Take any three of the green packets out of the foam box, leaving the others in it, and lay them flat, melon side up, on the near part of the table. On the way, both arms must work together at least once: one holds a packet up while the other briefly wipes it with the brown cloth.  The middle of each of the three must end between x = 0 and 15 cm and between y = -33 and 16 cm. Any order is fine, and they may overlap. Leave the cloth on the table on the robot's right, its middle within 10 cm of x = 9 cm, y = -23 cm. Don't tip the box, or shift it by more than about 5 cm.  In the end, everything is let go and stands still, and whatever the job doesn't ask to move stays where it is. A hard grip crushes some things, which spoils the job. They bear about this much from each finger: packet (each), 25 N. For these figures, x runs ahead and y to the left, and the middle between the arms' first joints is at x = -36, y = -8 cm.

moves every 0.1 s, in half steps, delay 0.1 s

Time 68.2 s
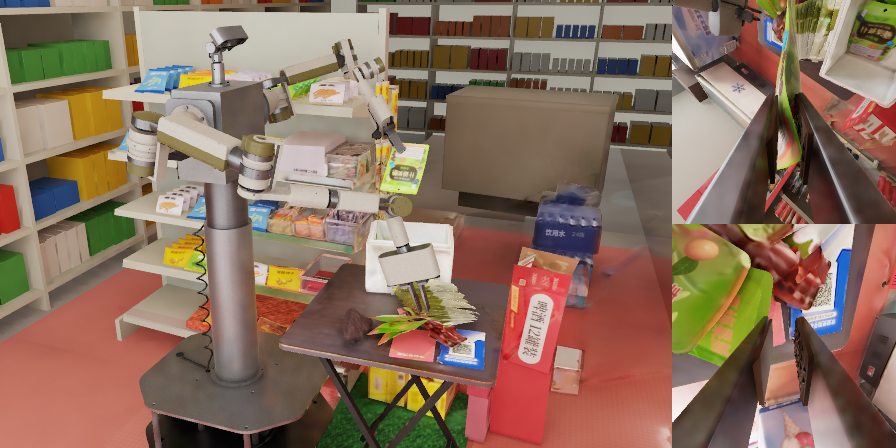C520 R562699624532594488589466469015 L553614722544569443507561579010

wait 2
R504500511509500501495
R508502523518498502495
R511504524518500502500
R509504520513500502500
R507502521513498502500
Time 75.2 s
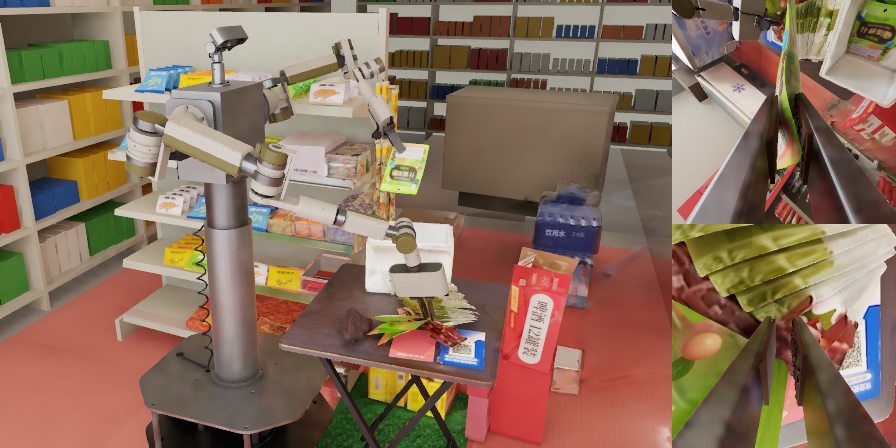C520 R568713639529594517590479463010 L553614722544569443507561579010

R500506500
R500504500
hold
hold
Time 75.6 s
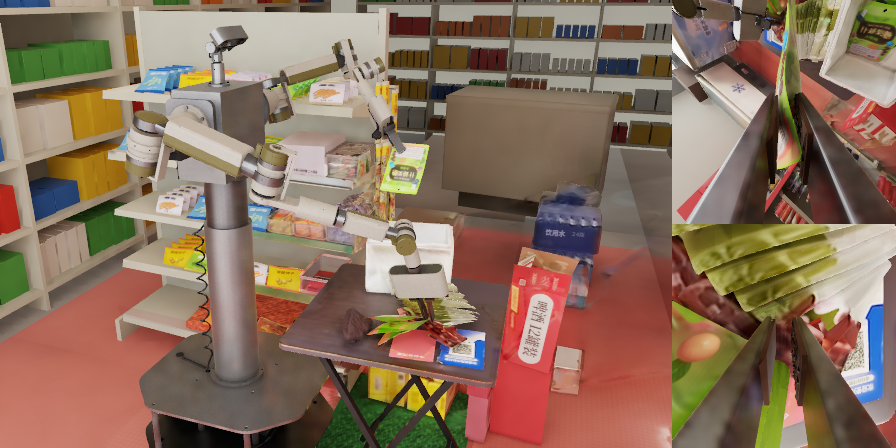C520 R568714639529594517590479463010 L553614722544569443507561579010

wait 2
R499502498500502500500
R499502496
R499500496
R499500496
R501502496
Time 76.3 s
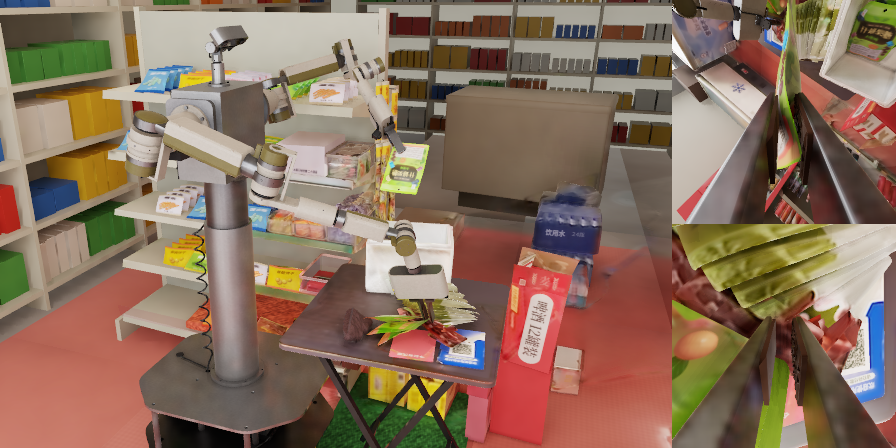C520 R568714638529594517590479462010 L553614722544569443507561579010

R500502494
R499500496
R499500496
R499502496
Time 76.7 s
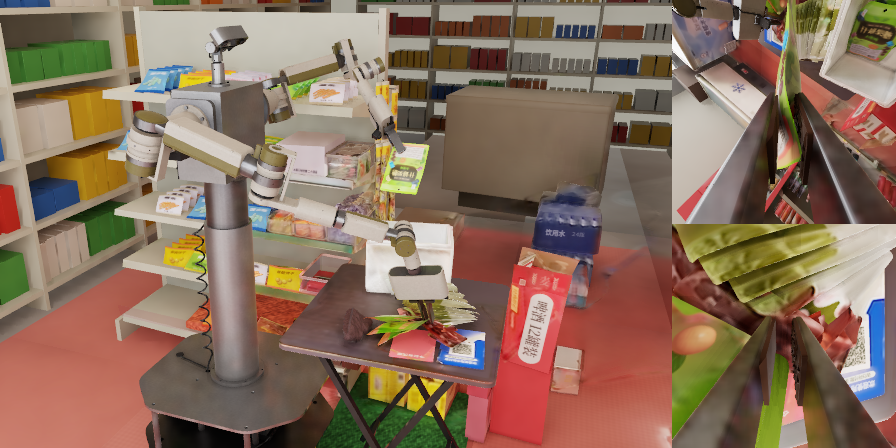C520 R568714637529594517590479462010 L553614722544569443507561579010

R501500496
R499500496
R499502496
R500502494
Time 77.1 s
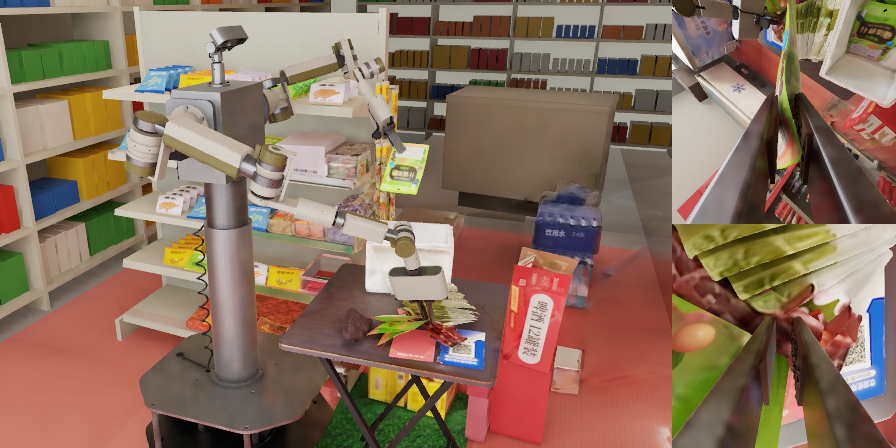C520 R568714637529594517590479462010 L553614722544569443507561579010

R500502494
R499502496
R499500496
R500500494
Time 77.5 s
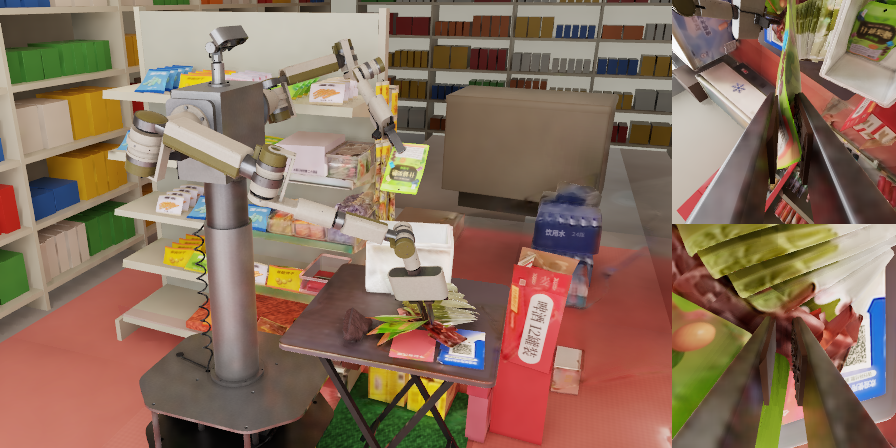C520 R568714636529594517590479462010 L553614722544569443507561579010

R500502494
R500502494
R498502494
R498502494
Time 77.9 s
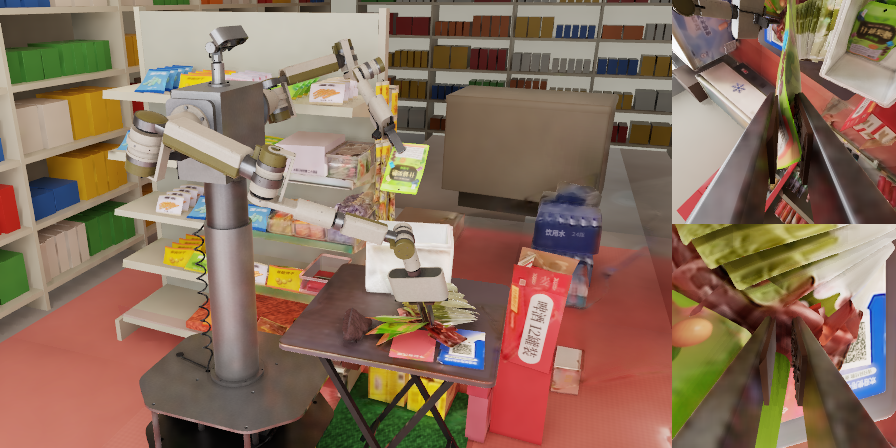C520 R568715635529594517590479462010 L553614722544569443507561579010

R499502496
R499502496
R500502494
R500502494
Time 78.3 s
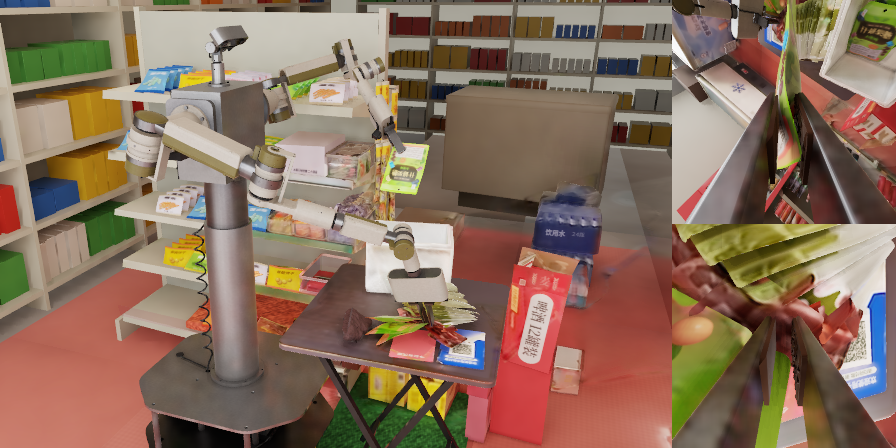C520 R568715635529594518590479462010 L553614722544569443507561579010

R498502494
R498502494
R500502494
R500502494
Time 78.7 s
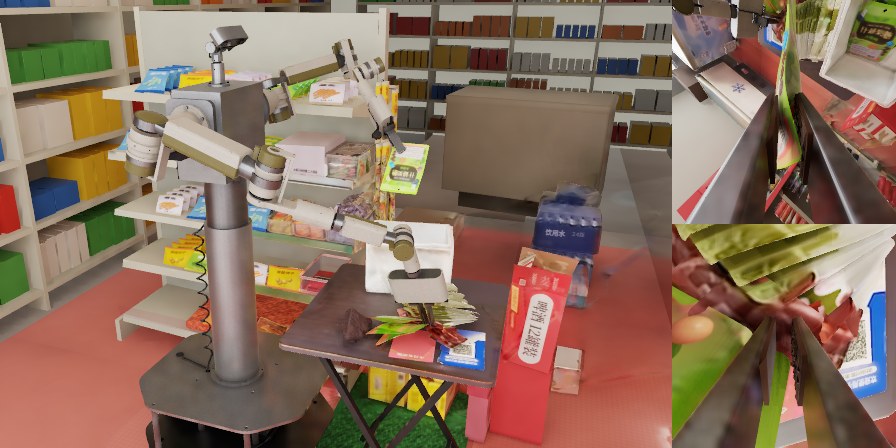C520 R568715634529594518590479462010 L553614722544569443507561579010

R498502494
R498502494
R499504492
R500500500
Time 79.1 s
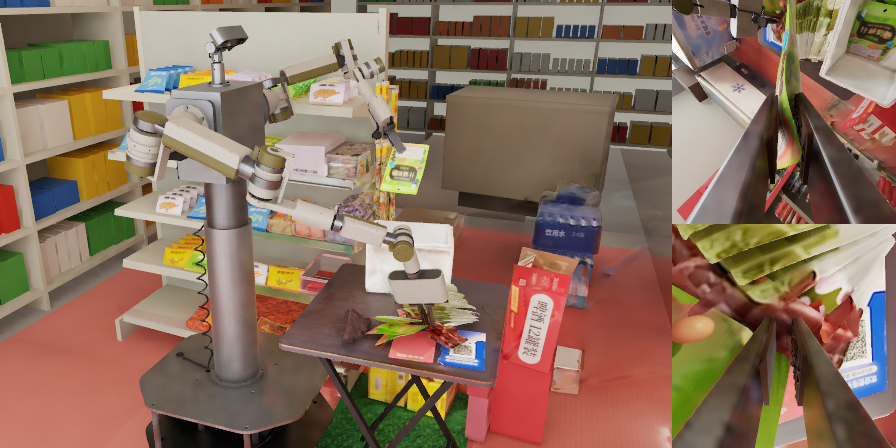C520 R568715633530594518590479462010 L553614722544569443507561579010

R500500500
R501502496
hold
hold
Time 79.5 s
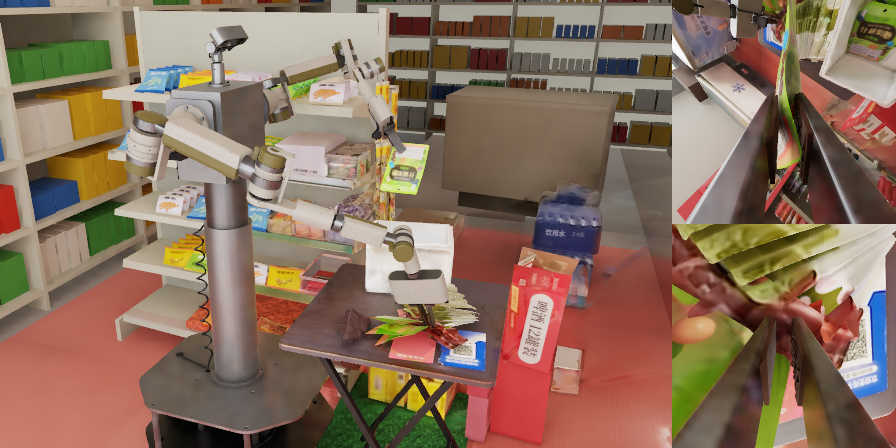C520 R568715633530594518590479462010 L553614722544569443507561579010

hold
R499492503
R499484504
R498462501
R497444499
